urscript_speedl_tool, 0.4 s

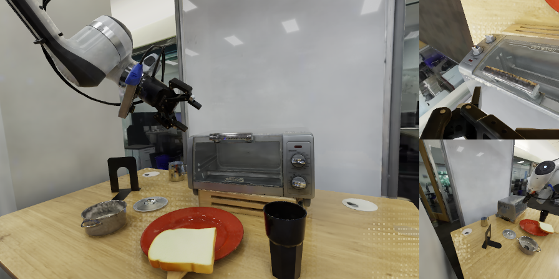R -47 19 595, 79 62 -2, -52 68 52, 88. Camera 320, -1 13 99, 100 6 0

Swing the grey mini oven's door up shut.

speedl(in_tool([-0.001, 0.000, 0.000, 0.00, 0.00, 0.00]), a=5)
rq_move(0)
